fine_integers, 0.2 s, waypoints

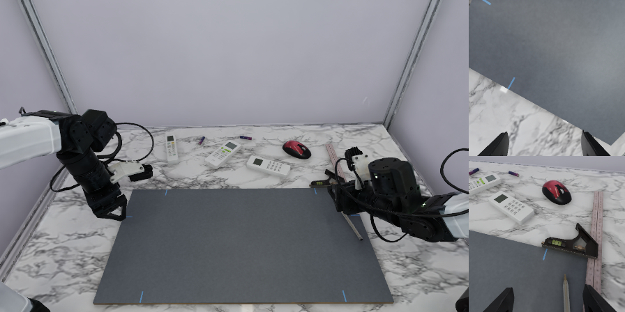R 316 -242 110, 83 24 -50, 25 -97 -5, 59. L 270 301 122, 9 -15 -99, -86 -51 0, 61. Camera -186 36 656, 76 -2 -65, -3 -100 -1
31636,-24152,11032,-25719,-2949,-14680,5944,27017,30137,12160,26529,-15044,2266,6077

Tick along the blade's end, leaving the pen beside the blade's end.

30795,-24576,10672,-26799,-2834,-13905,6012,27019,30140,12144,26535,-15033,2256,6188
